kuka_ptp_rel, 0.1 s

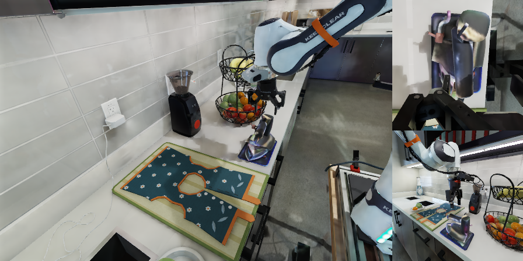R joints 7 -13 -32 -140 -20 128 -100, 402 -221 211, -7 -15 -99, -100 3 6, 75. Camera 301 537 603, 43 -72 -54, -88 -47 -7

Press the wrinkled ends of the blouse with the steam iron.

PTP_REL {A1 -0.04, A2 -0.07, A3 0.02, A4 -0.04, A5 0.04, A6 0.07, A7 0.10}
GRIP(75.1)
